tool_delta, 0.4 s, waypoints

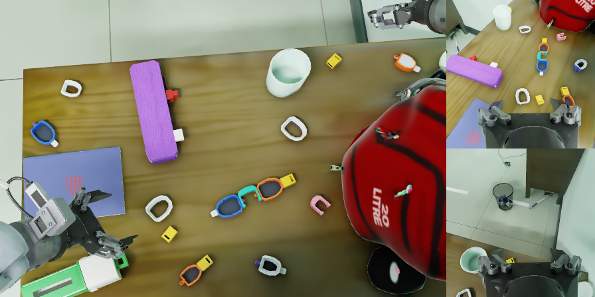R 315 978 566, -20 82 53, 93 0 36, 90. L -182 1053 182, 47 82 33, 57 0 -82, 90. Camera 1229, 0 96 28, 100 0 0

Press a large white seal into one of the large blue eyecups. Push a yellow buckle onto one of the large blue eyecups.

R500454499484511460500 L477522549509513491500
